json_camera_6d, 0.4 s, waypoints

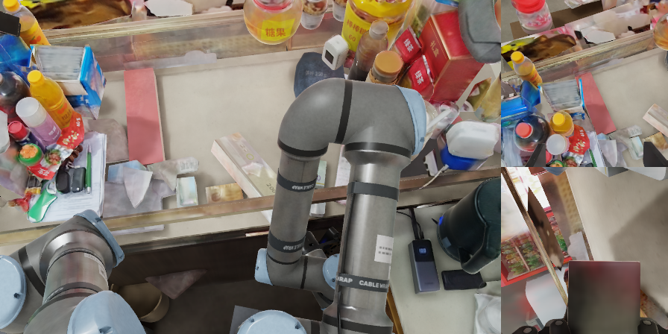R 68 95 1289, -46 -75 47, -25 62 75, 45. L -412 -225 783, 12 -8 99, 98 17 -10, 87. Camera 1303, 0 -40 -92
{"right": {"position": [0.068, 0.095, 1.289], "rotation": [0.855, -0.224, 0.468, -0.247, 0.617, 0.747], "gripper": 0.045}, "left": {"position": [-0.412, -0.225, 0.783], "rotation": [0.163, -0.982, -0.100, 0.980, 0.173, -0.101], "gripper": 0.087}}

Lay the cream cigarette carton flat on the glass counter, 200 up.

{"right": {"position": [0.070, 0.099, 1.285], "rotation": [0.867, -0.296, 0.401, -0.167, 0.585, 0.794], "gripper": 0.005}, "left": {"position": [-0.412, -0.225, 0.783], "rotation": [0.163, -0.982, -0.100, 0.980, 0.173, -0.101], "gripper": 0.087}}
